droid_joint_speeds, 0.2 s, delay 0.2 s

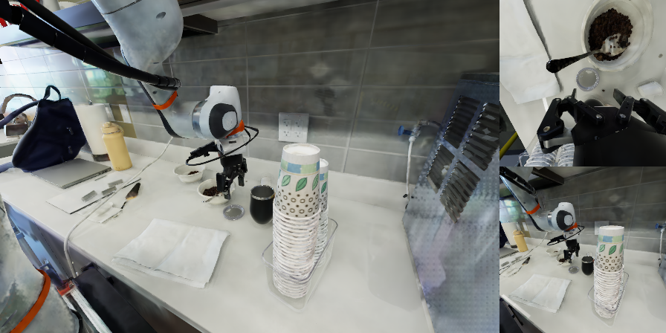R joints -4 10 10 -136 -5 147 95, 512 50 88, 3 -3 -100, 100 8 2, 88. Camera 58 -318 456, 75 50 -42, 54 -84 -3

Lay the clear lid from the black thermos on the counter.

[0.02, 0.02, -0.01, 0.02, -0.03, -0.01, 0.01, 0.00]
